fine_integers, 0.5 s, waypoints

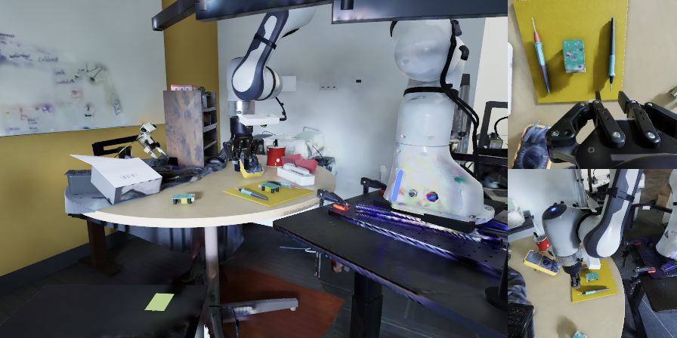R 507 152 85, 0 0 -100, -4 100 0, 36. Camera -335 761 304, 77 -60 -21, -62 -79 -1
50729,15194,8510,626,-31393,-39,3607

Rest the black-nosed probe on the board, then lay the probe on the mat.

46803,16331,7020,1111,-31380,-46,3600
